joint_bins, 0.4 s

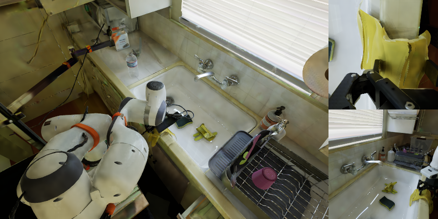R joints -120 63 96 -163 -76 115 -51, 322 -41 194, 1 2 -100, -100 -3 -1, 70. Camera 60 -463 1006, 36 50 -79, 81 -59 0

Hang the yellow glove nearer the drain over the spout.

126 130 139 129 137 121 127 117
